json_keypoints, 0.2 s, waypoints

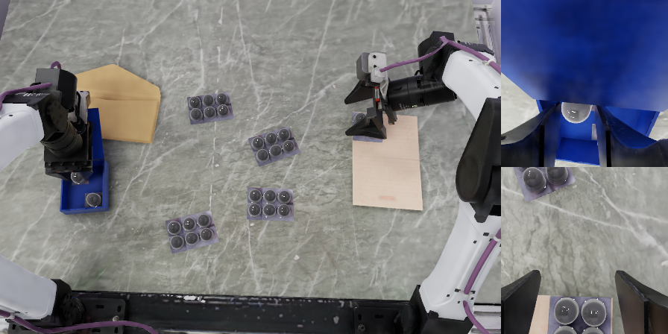R 404 -208 57, 0 86 -51, 100 -1 -2, 67. L 271 334 25, 9 15 -98, 12 -98 -14, 29. Camera 15 -10 833, 33 0 -94, 3 -100 1
{"right": {"points": [403.4, -311.3, 118.4, 360.1, -207.6, 57.9, 446.9, -208.6, 56.5]}, "left": {"points": [259.6, 316.3, 142.7, 273.7, 309.8, 21.2, 267.8, 358.5, 28.0]}}

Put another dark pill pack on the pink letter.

{"right": {"points": [412.5, -269.2, 146.8, 366.8, -166.4, 86.2, 454.5, -165.2, 85.6]}, "left": {"points": [262.2, 316.8, 146.2, 277.8, 310.8, 24.9, 271.9, 358.6, 31.5]}}
